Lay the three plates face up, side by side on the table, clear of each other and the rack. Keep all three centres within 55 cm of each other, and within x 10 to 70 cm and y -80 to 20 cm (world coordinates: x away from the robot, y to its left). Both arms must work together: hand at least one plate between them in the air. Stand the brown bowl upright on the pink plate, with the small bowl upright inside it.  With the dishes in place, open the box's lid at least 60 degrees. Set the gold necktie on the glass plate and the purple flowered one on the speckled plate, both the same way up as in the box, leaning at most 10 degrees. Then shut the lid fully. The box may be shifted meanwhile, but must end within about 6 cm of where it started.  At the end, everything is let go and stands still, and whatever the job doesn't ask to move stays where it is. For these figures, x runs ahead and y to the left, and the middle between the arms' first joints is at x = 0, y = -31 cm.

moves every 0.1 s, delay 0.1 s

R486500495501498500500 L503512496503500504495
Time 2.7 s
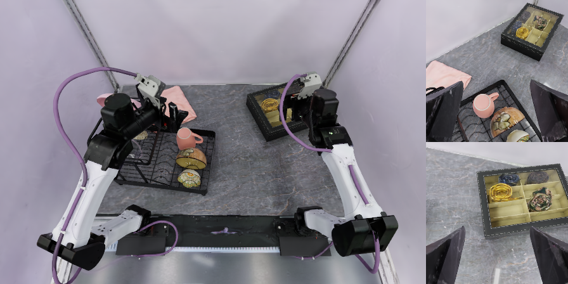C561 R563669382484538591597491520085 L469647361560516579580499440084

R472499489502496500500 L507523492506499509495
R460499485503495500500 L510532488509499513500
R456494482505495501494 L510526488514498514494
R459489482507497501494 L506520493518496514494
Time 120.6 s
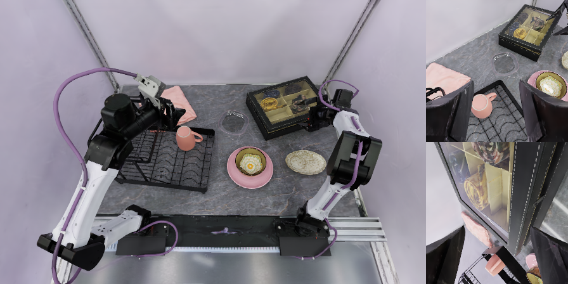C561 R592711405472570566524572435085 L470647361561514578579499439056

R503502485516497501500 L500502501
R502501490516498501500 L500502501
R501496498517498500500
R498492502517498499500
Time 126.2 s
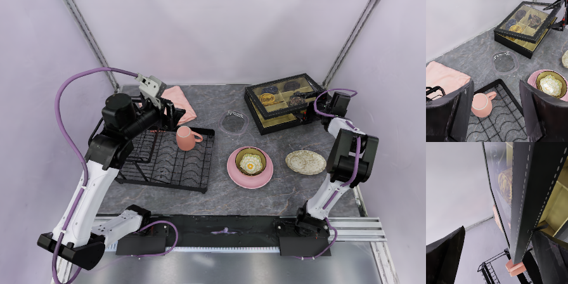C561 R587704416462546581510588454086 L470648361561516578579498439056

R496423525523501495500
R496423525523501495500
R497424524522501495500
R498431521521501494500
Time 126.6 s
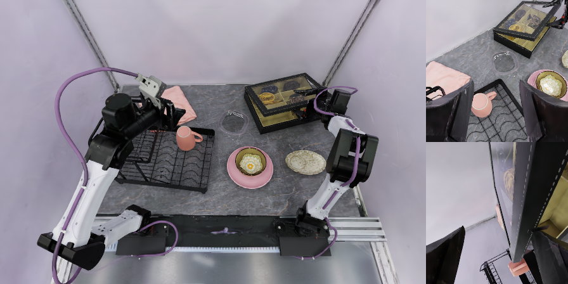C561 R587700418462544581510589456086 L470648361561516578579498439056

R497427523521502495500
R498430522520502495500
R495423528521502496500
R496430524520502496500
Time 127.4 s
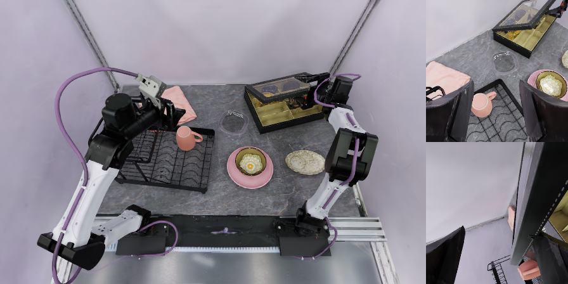C561 R584685426462534586511594467085 L470648361561516578579498439056

R489441535515503499500
R486438543516503500500
R483437548516503500500
R482440547516503501500
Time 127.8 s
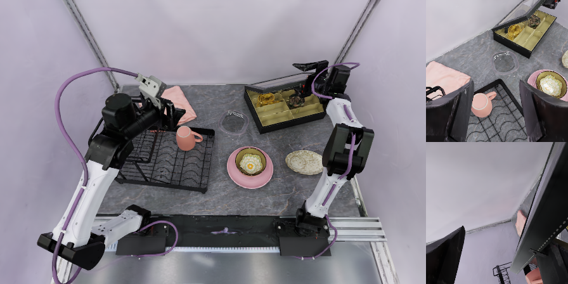C561 R581678436461529587510596472085 L470648361561516578579498439056

R485448535514503500500
R484455536514503500500
R483460538513503501500
R484464533512503500500
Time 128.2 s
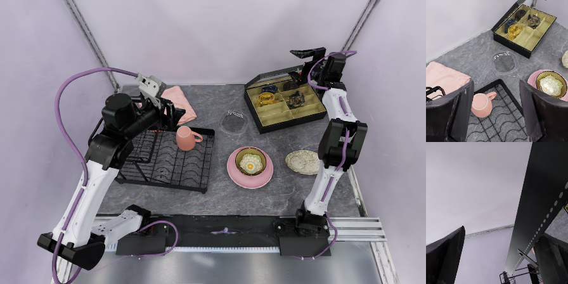C561 R578670446461523589509597479085 L470647361561515578579498439056

R483468535512503501500
R482472535511503501500
R483473530510503501500
R486477519508503500500
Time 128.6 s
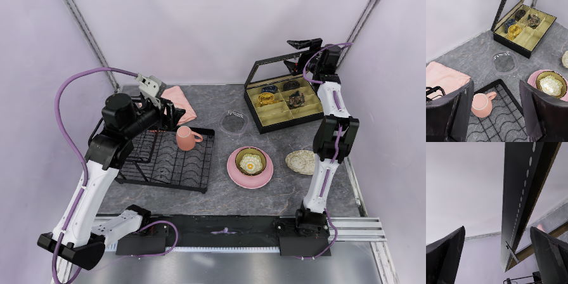C561 R575666457460515591507599487085 L470647361561515578579498439056

R491481505505504499500
R493482501505503499500
R497485487505502494500
R503489473505501489500
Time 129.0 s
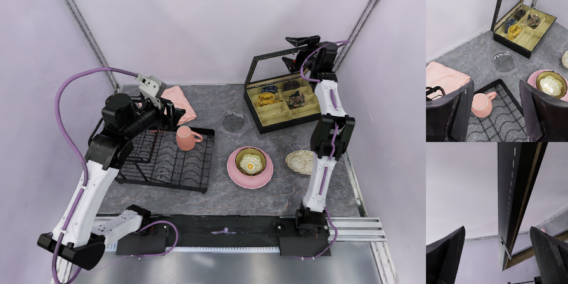C561 R575667458461515591507599487085 L470647361561515578579498439056

R507490460505500485500
R508471463509500485500
R511457461514498481500
R513465458513497477500
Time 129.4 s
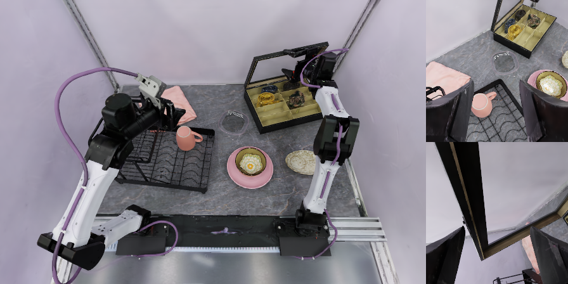C561 R575673448462522590516597483085 L470647361561515578579498439056

R510476464510497480500
R506482472509496477500
R501483480508495474500
R497492481506494470500
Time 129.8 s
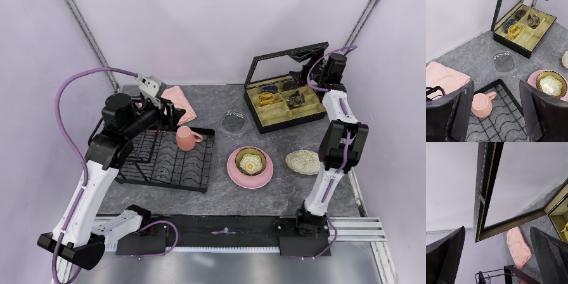C561 R578672441462523590534594490085 L470647361561515578579498439056

R496497480504494468500
R495498480505494467500
R495499481505495466500
R492503482505495466500
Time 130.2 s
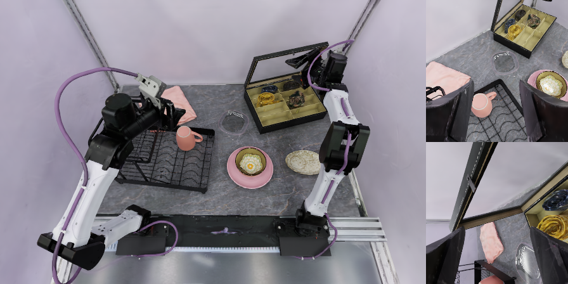C561 R578677437463532587557582494085 L470647361561515578579498439056

R489508483504495465500
R488513484503495465500
R489516485503495465500
R489518487504495465500
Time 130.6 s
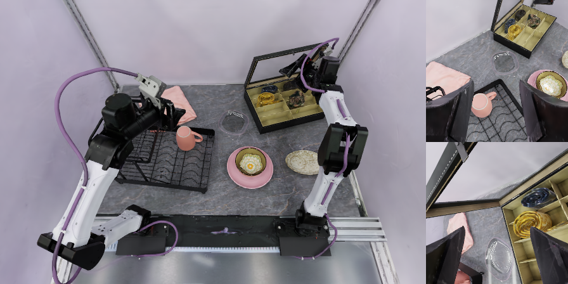C561 R572686433467541585578563500085 L470647361561515578579498439056

R489519488505495465500
R489521490505495466500
R489520493507495466500
R494504498508497474500
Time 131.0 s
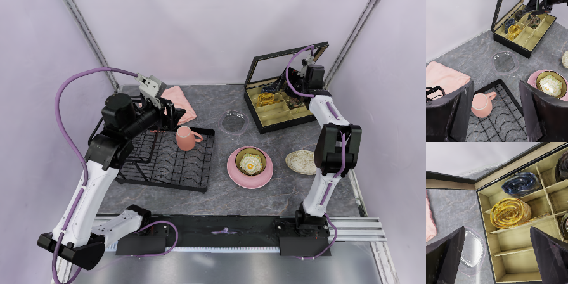C561 R566701429473552581592540506085 L470647361561515578579498439056

R495503501509498475500
R496503504510498476500
R495508503509498477500
R493510503507498479500
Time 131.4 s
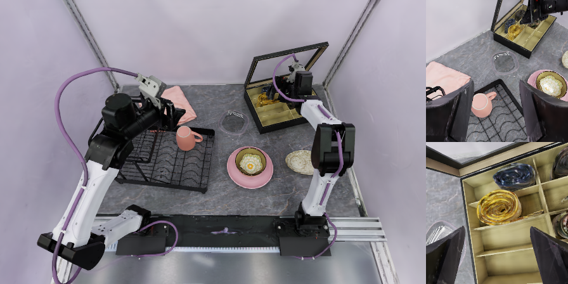C561 R563709428479555581597521511085 L470647361561515578579498439056

R494507505507499482500
R497506506507500485500
R498509506505500487500
R499510505503500489500
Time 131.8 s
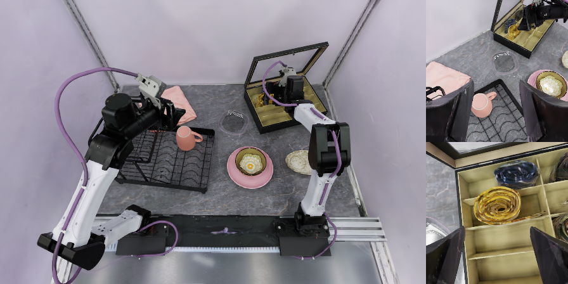C561 R560713428483553583599508515085 L470647361561515578579498439056

R499508505503501490500
R498506503503501491500
R497505503503501491500
R497505503503500492500
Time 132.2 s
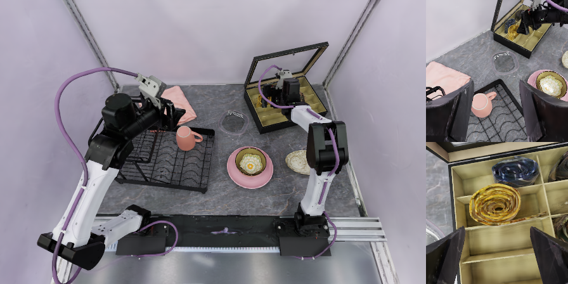C561 R560717428486554583599503516085 L470647361561515578579498439056

R497505503502500492500
R499503502502501494500
R500500502502501495500
R500498502502501496500
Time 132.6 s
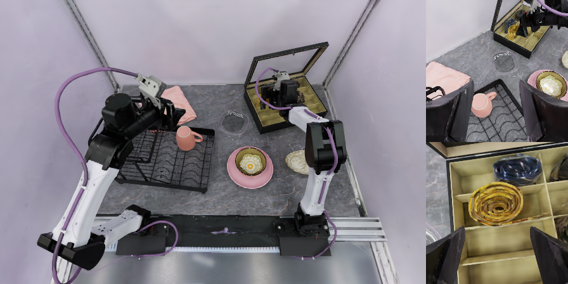C561 R559719428487554583599499516085 L470647361561515578579498439056

R500497502502501496500
R499497502502501496500
R500497502502501496500
R499497502501501497500
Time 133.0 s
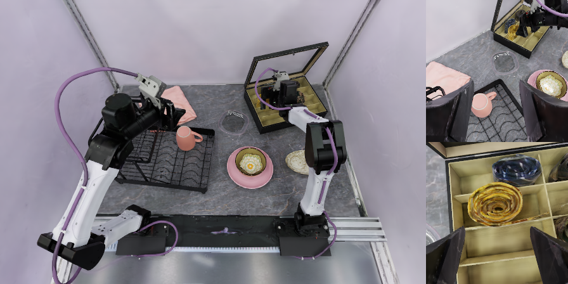C561 R559719428488553584599498516085 L470647361561515578579498439056

R500498501
hold
hold
hold
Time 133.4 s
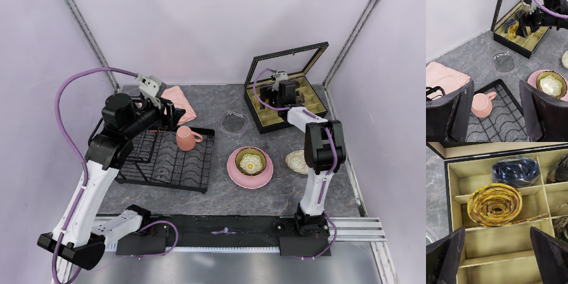C561 R559719428489553584599495515085 L470647361561515578579498439056

hold
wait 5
R498500510501502500500
R496501519501504500500
R494502527501506501500
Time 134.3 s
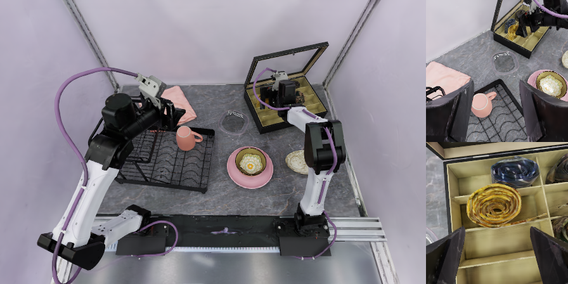C561 R559719431490553585599495515085 L470647361561515578579498439056

R493504529500507501500
R495504520499507501500
R499503513498506501500
R501508505498505501500
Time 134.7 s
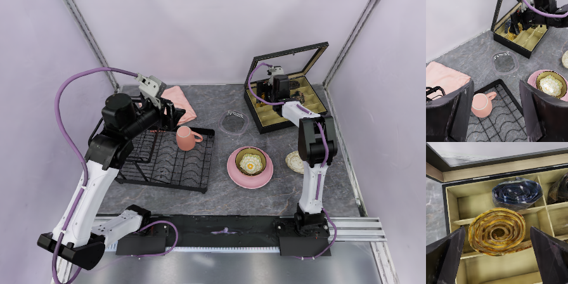C561 R557720439494551586599494511085 L470647361561515578579498439056

R502511503498504501500
R501517501498503501500
R500519502499502501500
R500516502
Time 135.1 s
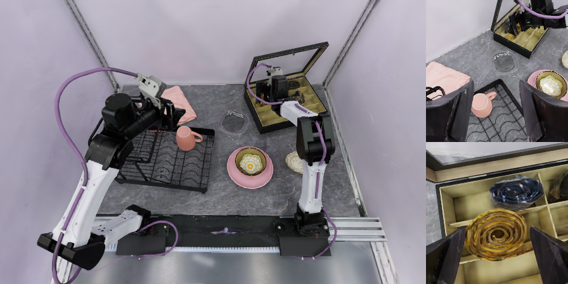C561 R557724439496554584599494509085 L470647361561515578579498439056

R499509502
R500508502501502502500
R500509501
R500513500
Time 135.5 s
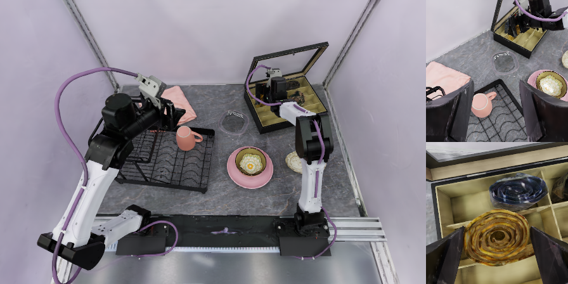C561 R557726441496553585599494509085 L470647361561515578579498439056

R500515500
R500515500
R500512499
R500510498
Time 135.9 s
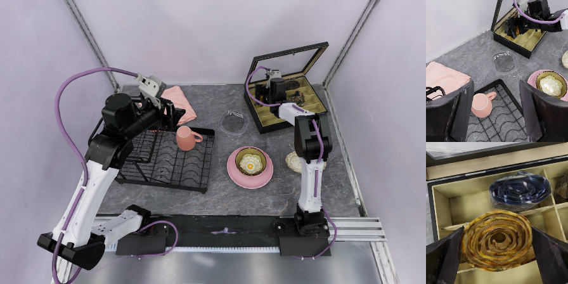C561 R557728441496553585599494509085 L470647361561515578579498439056

R500507497
R500506498
R500506497
R500506497
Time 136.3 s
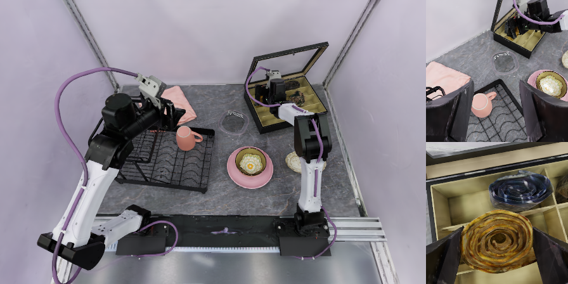C561 R557729441496552585599495508085 L470647361561515578579498439056

R500506497
R500503499
hold
hold
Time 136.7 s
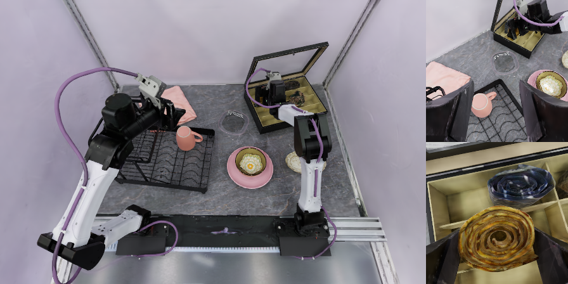C561 R557730441496553585600496507085 L470647361561515578579498439056

R500500500501500500479
R500500500500500500479
R500501500500500500485
R500501500500500500494
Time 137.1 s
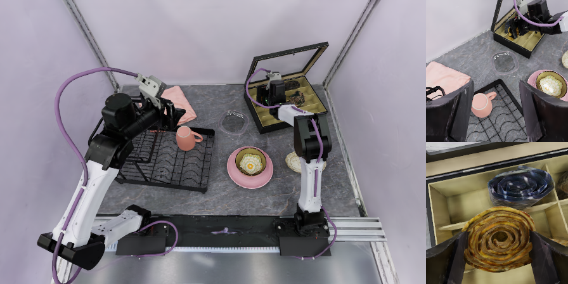C561 R557730441496552585600496507070 L470647361561515578579498439056

R500501500500500500494
R500501500500500500494
R500498500500500500474
R500496499
R500486499
